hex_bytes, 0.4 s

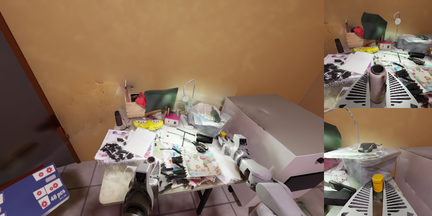R 398 603 591, 3 31 95, 100 0 -4, 26. L -36 530 349, 11 42 90, 99 0 -13, 46. Base. Camera 648, 1 55 83, 100 -2 0

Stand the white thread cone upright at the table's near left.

8A47D272F8038067E4FFF7CD7227D78547E8802FFD800800800
